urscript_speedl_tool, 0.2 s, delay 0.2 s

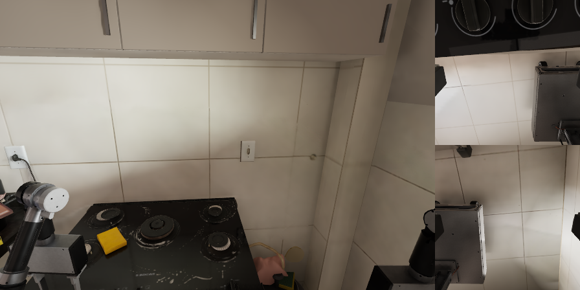R 416 539 336, -1 100 4, 100 1 0, 82. L -415 533 415, -1 100 2, 100 1 -3, 82. Base. Head 0 17. Camera 643, 0 29 96, 100 -1 0

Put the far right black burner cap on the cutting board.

speedl(in_tool([0.000, 0.000, 0.000, 0.00, 0.00, 0.00]), a=5) # right
rq_move(0) # right
speedl(in_tool([0.000, 0.000, 0.000, 0.00, 0.00, 0.00]), a=5) # left
rq_move(0) # left
set_base([0.042, 0.026, -0.08])
set_head([0.00, 0.00])
